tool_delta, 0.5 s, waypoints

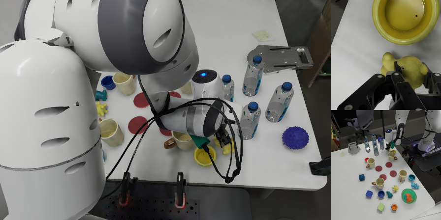R 76 794 359, 14 98 -12, -41 17 90, 33. Camera 856, -14 83 54, 99 17 0

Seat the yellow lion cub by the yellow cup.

R496503504500500500467
